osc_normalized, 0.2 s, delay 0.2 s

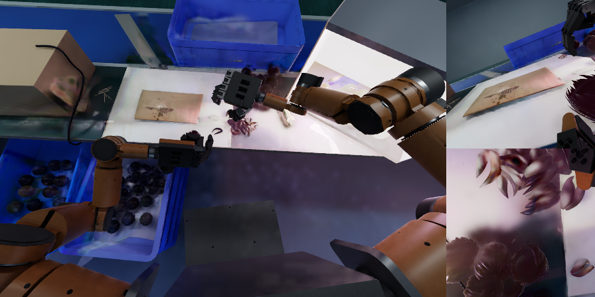R 709 -17 49, 16 8 -98, -88 -45 -18, 58, tips -96 -73 150, -109 -132 153, -85 -150 151, -37 -90 43, -19 -109 36. L 549 154 46, 87 -6 -50, 11 -95 30, 91, tips -95 64 157, -132 160 151, -109 181 149, -36 90 43, -18 109 35. Base. Head 20 45. Camera 219 60 742, 37 -5 -93, -11 -99 1

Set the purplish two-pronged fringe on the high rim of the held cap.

[0.011, -0.013, -0.011, 0.000, 0.000, 0.000, 0.23, 0.000, 0.000, 0.000, 0.000, 0.000, 0.000, 0.000, 0.000, 0.000, 0.000, 0.000, 0.000, 0.000, 0.000, 0.000, 0.019, -0.003, -0.009, 0.000, 0.000, 0.000, -0.20, 0.000, 0.000, 0.000, 0.000, 0.000, 0.000, 0.000, 0.000, 0.000, 0.000, 0.000, 0.000, 0.000, 0.000, 0.000, 0.000, 0.000, 0.000, 0.000, 0.000]
